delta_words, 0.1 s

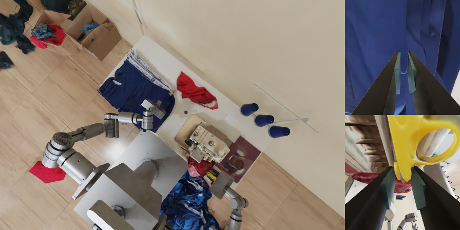R 260 1287 -269, -47 81 35, -59 1 -81, 24. L -102 1258 197, 10 96 27, 80 9 -59, 9. Camera 1308, 0 99 11, 100 0 0

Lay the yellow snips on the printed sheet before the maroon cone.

R right 0 close 5 L close 9
